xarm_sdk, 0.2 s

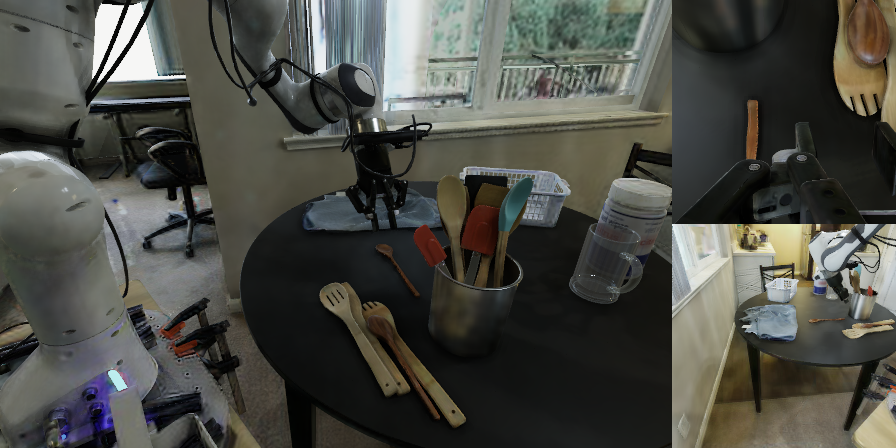R 533 -111 155, -25 -53 -81, -91 41 2, 36. Camera 12 -564 514, 58 67 -46, 75 -66 -2
arm.set_servo_cartesian([532.6, -110.8, 154.9, 178.7, -35.7, -113.6])
arm.set_gripper_position(346)

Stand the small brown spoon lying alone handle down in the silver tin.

arm.set_servo_cartesian([556.8, -104.0, 142.4, 179.8, -41.7, -116.7])
